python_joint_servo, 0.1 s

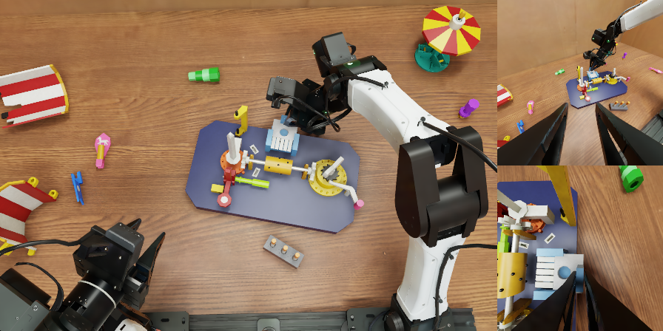R joints 15 122 91 -46 -26 -59, 418 -58 68, 8 48 -88, 98 -21 -2, 12. L joints 53 28 53 -97 65 72, 141 182 280, 80 -45 -41, -50 -87 -2, 39. Camera 30 36 886, 33 -1 -94, -2 -100 0
right.servo_j([0.267, 2.123, 1.583, -0.795, -0.452, -1.031])
right.gripper.move(0.012)
left.servo_j([0.917, 0.488, 0.919, -1.689, 1.133, 1.259])
left.gripper.move(0.039)

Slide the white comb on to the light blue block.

right.servo_j([0.283, 2.102, 1.560, -0.779, -0.465, -1.017])
left.gripper.move(0.040)
